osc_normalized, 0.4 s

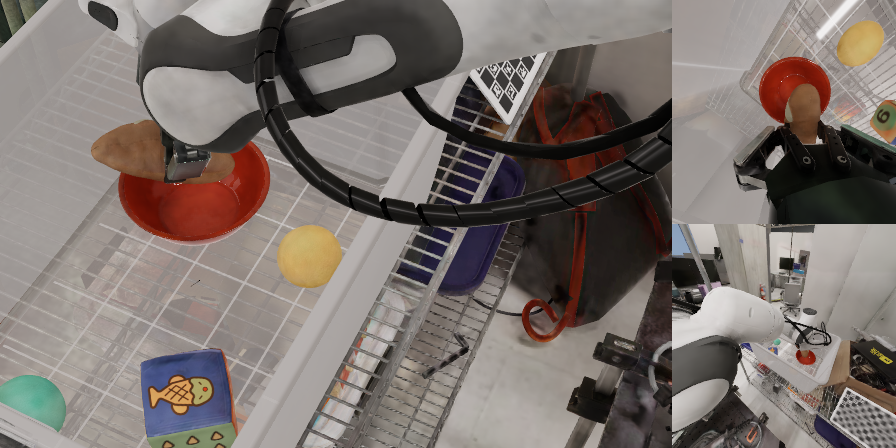R 814 -83 130, 23 0 -97, -69 71 -16, 46. Camera 367 415 852, 29 -54 -79, -88 -47 0

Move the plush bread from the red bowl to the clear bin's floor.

[-0.007, 0.066, 0.001, -0.020, 0.013, -0.014, 0.87]
